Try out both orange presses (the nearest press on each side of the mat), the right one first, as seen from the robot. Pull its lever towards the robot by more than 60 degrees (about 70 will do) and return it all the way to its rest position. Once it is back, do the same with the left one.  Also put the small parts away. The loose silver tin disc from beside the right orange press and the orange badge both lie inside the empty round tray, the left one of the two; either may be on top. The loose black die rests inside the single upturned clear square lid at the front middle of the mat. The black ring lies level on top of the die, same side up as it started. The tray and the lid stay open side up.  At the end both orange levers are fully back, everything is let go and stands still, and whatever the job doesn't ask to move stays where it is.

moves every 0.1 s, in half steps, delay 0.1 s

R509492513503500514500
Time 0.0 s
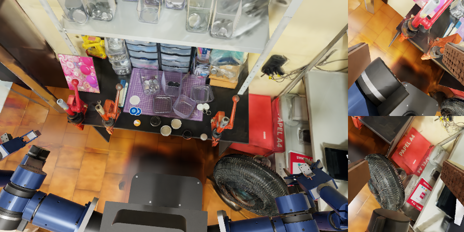C568 R622722294503583556585468543075 L365721318502583556584468545075

R521480530508500527500
R528478542511500537500
R530480550514500541500
R531488557512500545500
R530492566512500549500
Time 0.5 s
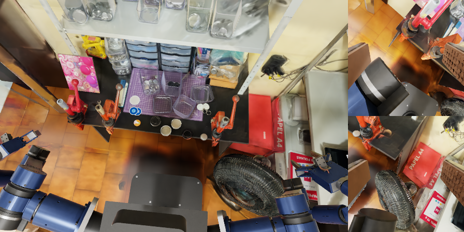C568 R629718303481576562590489541075 L365721318501583556584468545075

R525500578509496553494
R514502593509492555494
R501512602505488554493
R491518607500484550500
R472522615498478548500
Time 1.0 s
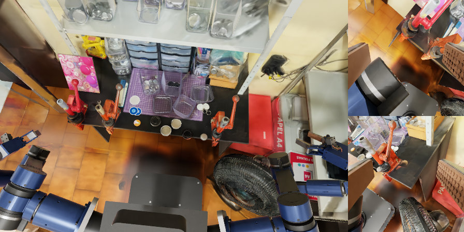C568 R634720324445555563583529547069 L365721318501583556584468545075

R458526620496476545500
R440530620493472539495
R430534617493470533495
R421538607492470529494
R414540598492468525500
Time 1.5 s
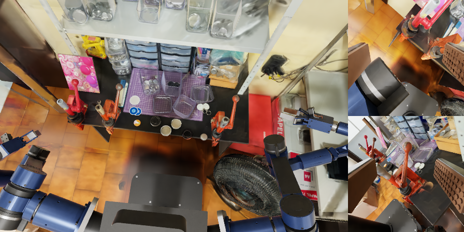C568 R620729355416533543554558561063 L365721318501583556584468545075

R411544582492470521500
R412548570494474519500
R416552554493480517500
R423552541493484517500
R434550528495488516495
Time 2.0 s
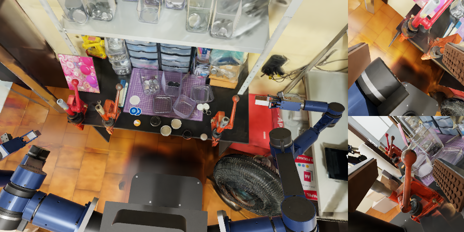C568 R598742374404518520527570566062 L365721318501583556584468545075

R443544515493492517495
R468526507495496508500
R490508501
hold
R496502502
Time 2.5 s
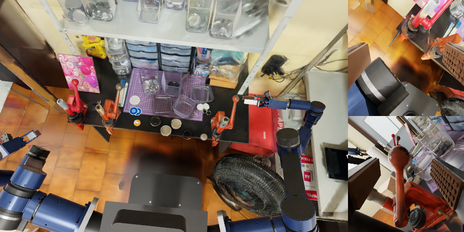C568 R590749377402510515518574565057 L365721318501583556584468545075

R496502502
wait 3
R476498502500496502495
R454494502501494506495
R446492501501494506490
R448494501501494506492
R468496503500496504490
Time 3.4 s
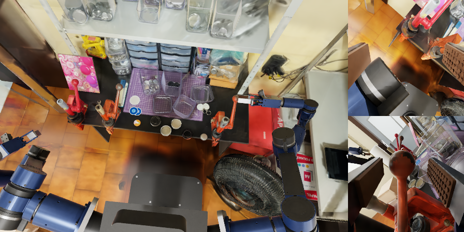C568 R581748377401508512513574566048 L365721318501583556584468545075

R490500501500498502490
R500500500500500500490
R500500500500500500490
R500500500500500500490
R500500500500500500492
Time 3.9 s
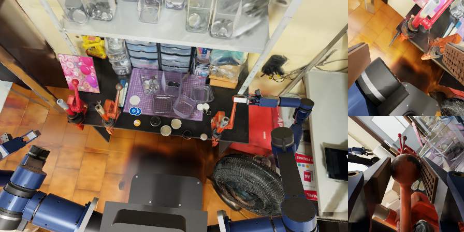C568 R579747377401506510511574566033 L365721318501583556584468545075

R500500500500500500495
R500500500500500500495
R500500500500500500505
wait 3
R499492492510496501500
R498482482520492502500
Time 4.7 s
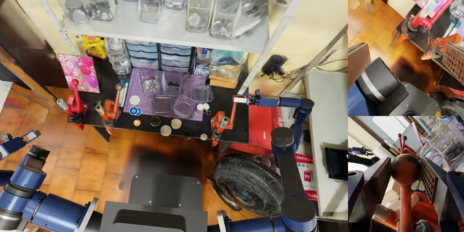C568 R579747377401506510511573567033 L365721318501583556584468545075

R499470464539484505500
R497460448551478508500
R496460432559476513500
R495464422566474516500
R495474416566474522500
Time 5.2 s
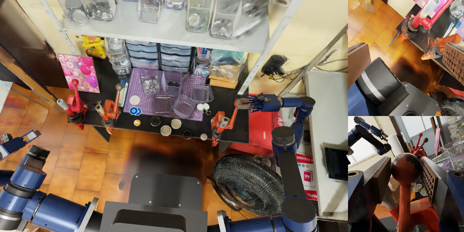C568 R578738364400498493493536593033 L365721318501583556584468545075

R494484414563476527500
R495496418555480529500
R493504422549484530500
R496510434540490527500
R495516446532492525500
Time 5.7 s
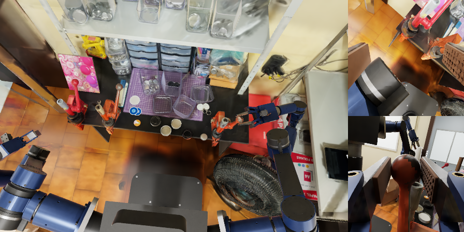C568 R577736342406484470474477594033 L365721318501583556584468545075

R497514462522496518500
R498510476513498511500
R497504488507500505500
hold
hold
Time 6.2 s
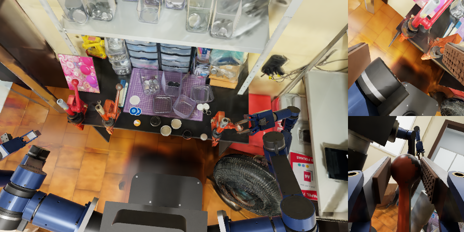C568 R577738335409477464475459588033 L365721318501583556584468545075

hold
hold
R501496512491500493500
R502492526481500486500
R504486548468504477500
R504484564459508471500
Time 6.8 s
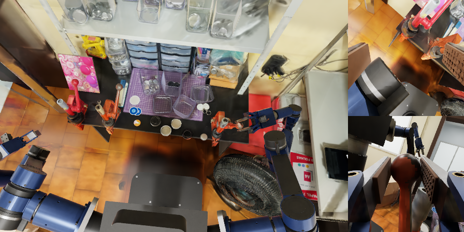C568 R577737339408481467473471592033 L365721318501583556584468545075

R505492576451514470500
R506498586445518469500
R506508588439522471500
R507518584436526476500
R507528576438526481500
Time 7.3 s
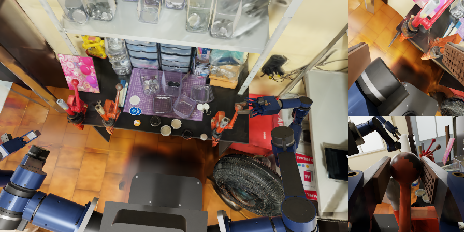C568 R577738361401496489488530595033 L365721318501583556584468545075

R504534568442524485500
R503532552453520490500
R504530540463516495500
R502522526474512498500
R503514514484508499500
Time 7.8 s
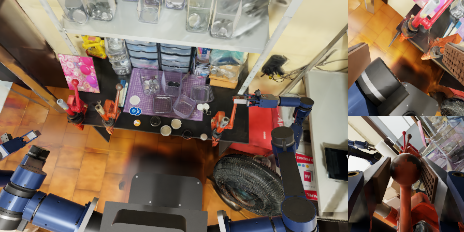C568 R578746375400505507509570571033 L365721318501583556584468545075

R501506506494504499514
R500500502500500500514
R500500500500500500511
hold
hold
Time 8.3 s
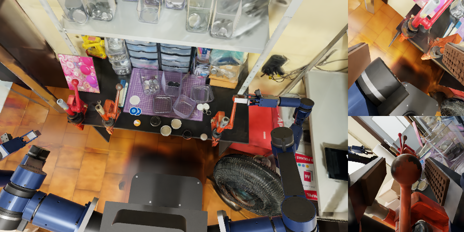C568 R579747377401506510511573568045 L365721318501583556584468545075

hold
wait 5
R518498498500502498505 L504500504
R536498495500504496505 L507502507498502500500
R551498491499506494511 L507504505
R561500489499508492508 L506504503496504502500
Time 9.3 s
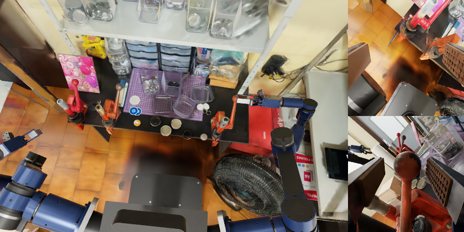C568 R583747376401508511513573567049 L366721319502583556584468544075

R563500490499508490512 L507504505
R561500491499508492508 L507504505498502502500
R549498492499506494509 L517504515496506502500
R538500493499504494505 L526506524492508505500
R520500496 L541512537487514509500
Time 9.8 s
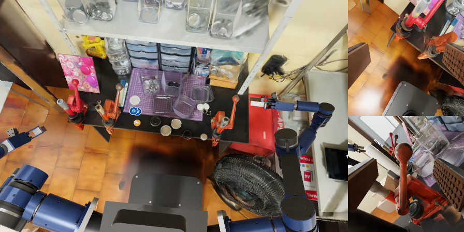C568 R597746373403515517522572566062 L370721323504583555586469541075

R506500499 L559516553485520509500
L570522562481524512494
L576520570481528514494
L581518573483530514493
L585518575483528512500
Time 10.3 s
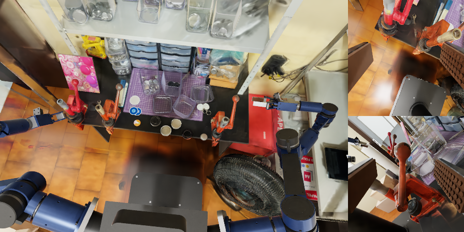C568 R599746373403516518524571566064 L388724341506590544595481526071

L585516575483528512500
L585516577483528512500
L587516579483528512495
L587514577485528511495
L587514577485528511494
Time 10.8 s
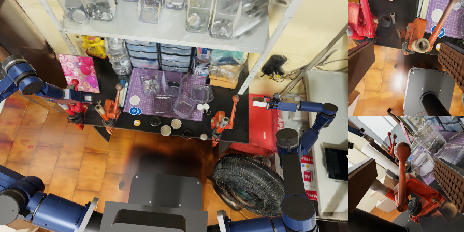C568 R599746373403516518524571566064 L410727362506596528600492503067

L589514578485528509500
L585522579485524509495
L579530579487522509500
L567548576491516507494
L553562574494508503500
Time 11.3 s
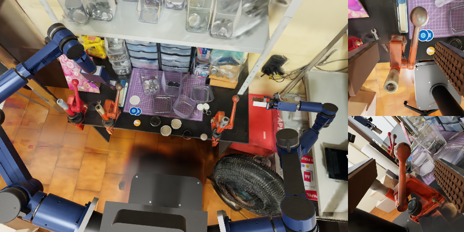C568 R599746373403516518524571566064 L431733384503599515598500481060

L535556553
L521544536
L510522517
L502508502
hold
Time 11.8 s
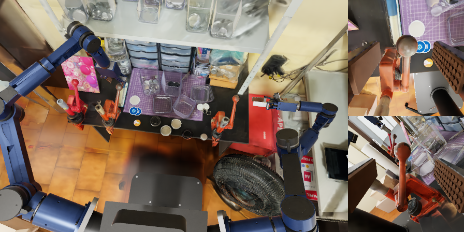C568 R599746373403516518524571566064 L437743394503599513598500479058

hold
L500516502500500500495
L502530504500500500495
L500542502500500500492
L500548502500500500494
L500542502500500500493
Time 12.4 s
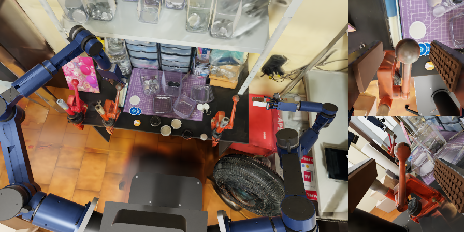C568 R599746373403516518524571566064 L437749395503599513598500478051

L500534500
L500518498498500500484
L500506500498500500484
L502500500500500500484
L500500500500500502489
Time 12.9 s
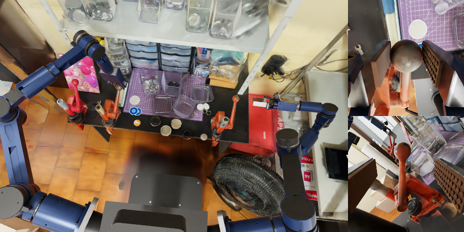C568 R599746373403516518524571566064 L438755395503599513598500478035

L500500500500500502492
L500500500500500500492
hold
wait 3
L499490494504500500490
L497480486508500497490
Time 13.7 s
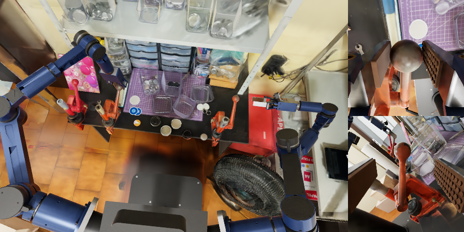C568 R599746373403516518524571566064 L438755395503599513598500479035

L493462470514500497490
L488448457518500496490
L485444443522502496490
L482446433524502496490
L481456421524502494490
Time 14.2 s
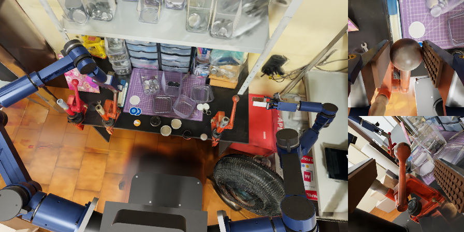C568 R599746373403516518524571566064 L436744385506596529598501479035

L479464416526500494490
L481478417524502496490
L481490423522502496490
L484500433518500496490
L487504443514500497490
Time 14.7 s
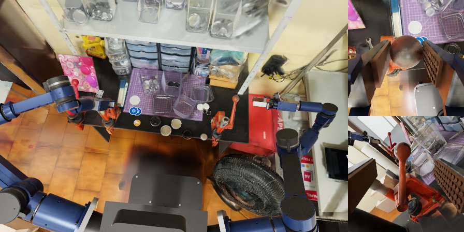C568 R599746373403516518524571566064 L431737364510587549598500478035

L491506461510502497490
L494506472508502499490
L497502486
L500500496
hold
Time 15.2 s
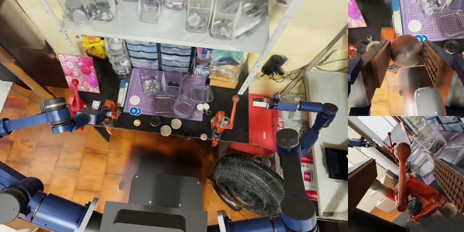C568 R599746373403516518524571566064 L430738357512583555598500478035

hold
L501498510496500500490
L504496524492500501490
L510494545486500503490
L516494563482498504490
L519504577480498504490
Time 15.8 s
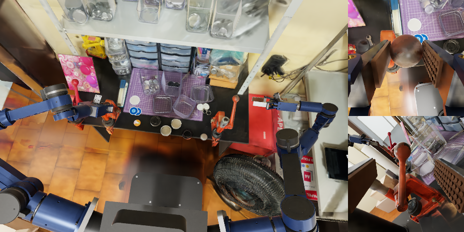C568 R599746373403516518524571566064 L431737363511587548597500478035

L519512583478500504490
L519526583476500506490
L519536581476498506490
L516544571478498504490
L515548561478498504490
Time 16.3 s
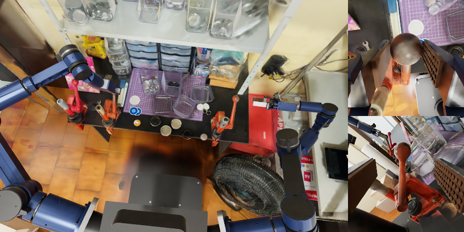C568 R599746373403516518524571566064 L436743383506596528597501477035

L512544545482498504490
L509538533486498503490
L506526522492500501490
L503518516494498501490
L503508506496500500514
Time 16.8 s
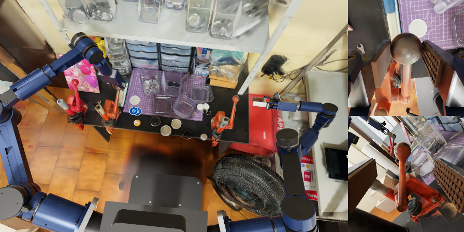C568 R599746373403516518524571566064 L438753393503599516597500477035

L502502502500500500514
L500500502502500500511
hold
hold
hold
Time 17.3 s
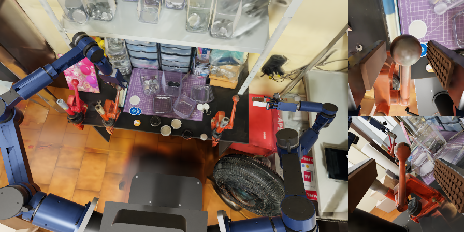C568 R599746373403516518524571566064 L438754394503599515597500478046

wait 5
L500484500
L500468500
L514450495502500500508
L525438488506502499508
L554492471512506497512
L581550457516508495508
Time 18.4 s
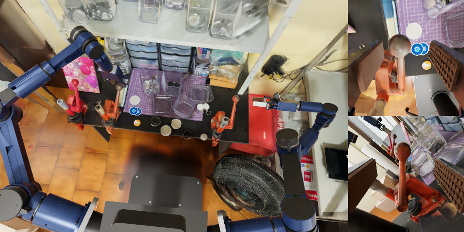C568 R599746373403516518524571566064 L442744392504598519597500477052

L580582451514508497510
L574590453514508497506
L572596455512508497508
L570598456512508497506
L570600456512508497508
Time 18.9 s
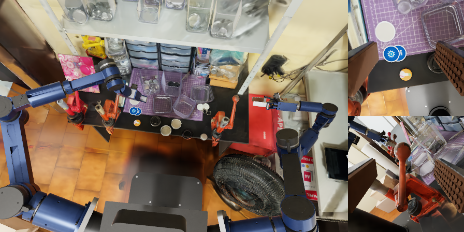C568 R599746373403516518524571566064 L462765382510594532596500472063

L568600456512508497506
L565594458512508497508
L559586461510508497506
L544564470506506499506
L528544479504504500500
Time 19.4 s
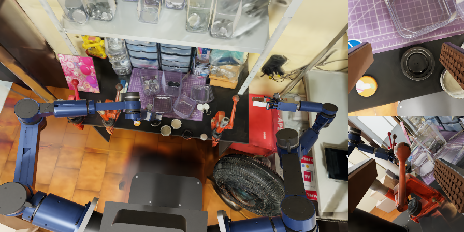C568 R599746373403516518524571566064 L479789372515590541594500466072

L513520491
L504506496
hold
hold
L502518498
L504534496
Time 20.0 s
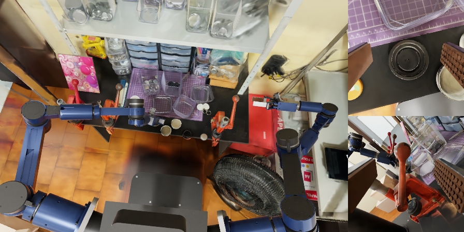C568 R599746373403516518524571566064 L481793370515589542594500465072

L501538494
L502534496
L500526498
L500520498
L500510500500500500495
